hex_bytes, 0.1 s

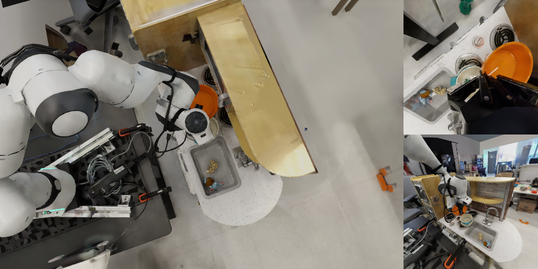R -32 1170 266, -4 97 25, 30 -23 93, 3. Camera 1370, 0 99 17, 100 0 0

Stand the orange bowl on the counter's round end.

7A47697CB7F58087FEFFE
